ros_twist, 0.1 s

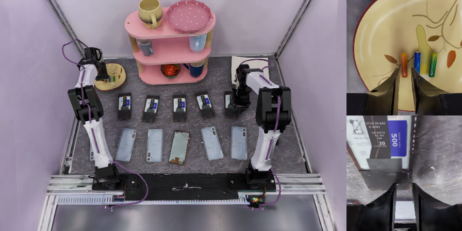R 351 -289 25, 0 0 -100, -10 -99 0, 23. L 572 433 35, 53 11 -84, 21 -98 1, 17. Camera -166 -2 989, 46 4 -89, 0 -100 -4

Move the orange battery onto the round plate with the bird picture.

right_twist: {linear: {x: -0.010, y: 0.000, z: 0.084}, angular: {x: 0.00, y: 0.01, z: 0.03}}
right_gripper: {position: 0.028}
left_twist: {linear: {x: 0.003, y: -0.090, z: 0.077}, angular: {x: -0.59, y: -0.33, z: 0.07}}
left_gripper: {position: 0.024}
